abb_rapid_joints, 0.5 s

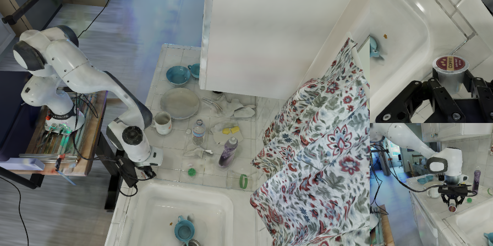R joints -13 20 -24 -113 12 132 -83, 499 -353 263, 3 0 -100, -65 76 -2, 41. Camera 683 -743 1308, -2 53 -84, 100 4 0
MoveAbsJ [-13.2,19.7,-23.5,-113.2,11.9,132.2,-82.9], vmax, fine, tool0;
g_MoveTo 41.3;

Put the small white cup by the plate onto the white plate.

MoveAbsJ [-12.9,19.3,-24.2,-111.3,10.2,128.6,-80.8], vmax, fine, tool0;
g_MoveTo 1.0;
